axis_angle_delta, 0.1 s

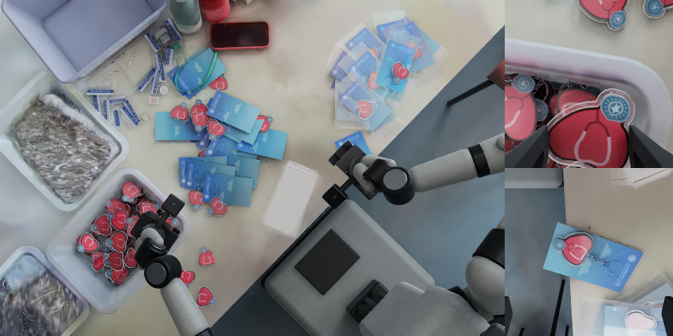R 307 -183 178, 0 -1 -100, 100 0 0, 89. L 549 245 119, 5 -25 -97, -99 -17 0, 48. Camera 424 63 1536, 5 -6 -100, -71 -70 0

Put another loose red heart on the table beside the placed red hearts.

right gripper: 9.0
left position: -1.3 0.2 1.3; rotation: 0.39 0.86 0.32 0.4; gripper: 3.9
